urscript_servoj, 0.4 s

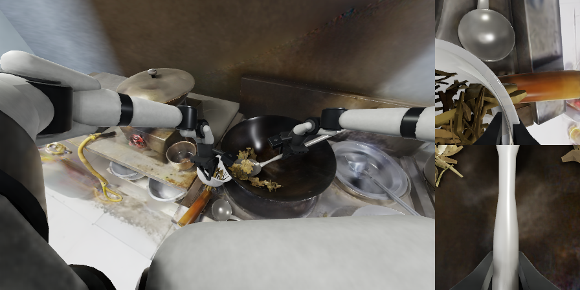R joints -55 52 -72 -85 -1 3 -55, 487 -213 145, -2 24 -97, 97 25 4, 15. L joints -74 34 -93 -88 13 9 -72, 380 91 176, -44 -4 -90, -77 53 35, 6. Torso joints 689. Base. Camera 65 55 678, 68 0 -73, -3 -100 -3
servoj([-0.9621, 0.9006, -1.2615, -1.4819, -0.0115, 0.0520, -0.9665]) # right
rq_move(212) # right
servoj([-1.2848, 0.5853, -1.6243, -1.5422, 0.2257, 0.1499, -1.2614]) # left
rq_move(237) # left
set_torso([0.689])
set_base([0.000, 0.000, 0.0000])

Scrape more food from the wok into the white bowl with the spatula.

servoj([-0.9584, 0.9040, -1.2597, -1.4953, -0.0030, 0.0476, -0.9519]) # right
rq_move(255) # right
servoj([-1.2838, 0.5981, -1.6263, -1.5682, 0.2421, 0.1702, -1.2567]) # left
rq_move(255) # left
set_base([0.000, 0.000, -0.0001])
